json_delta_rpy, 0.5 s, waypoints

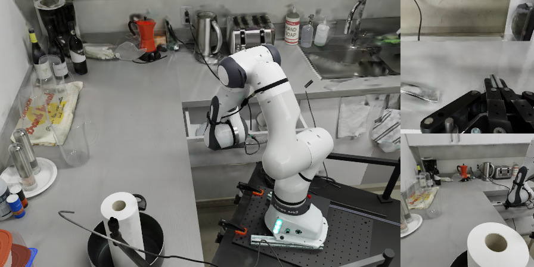R 390 -390 -92, 16 -29 -94, 87 49 0, 0. Camera -77 952 1165, 31 -71 -64, -92 -40 0

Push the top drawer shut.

{"arm": {"position": {"x": 60.7, "y": -100.9, "z": -5.4}, "rotation": {"roll": -9.7, "pitch": -5.6, "yaw": 0.9}}}
